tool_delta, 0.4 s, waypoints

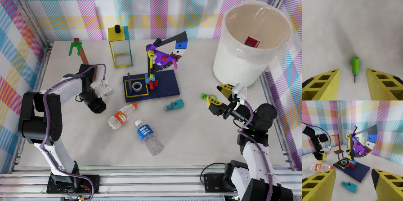R 222 705 436, -73 -3 68, 68 1 73, 58. L -253 915 506, 13 98 14, 66 2 -75, 42. Camera 948, -1 87 50, 100 1 0

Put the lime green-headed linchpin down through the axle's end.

R500500500500500500501 L500503518497498502501
